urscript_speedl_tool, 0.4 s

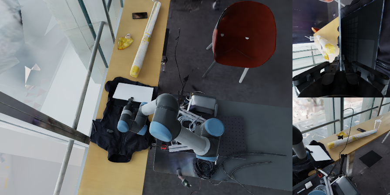R -112 1405 486, 15 50 85, -8 86 -50, 5. Camera 1513, 0 94 34, 100 0 0

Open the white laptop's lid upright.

speedl(in_tool([0.000, -0.214, -0.039, -0.79, 0.00, -0.01]), a=5)
rq_move(255)
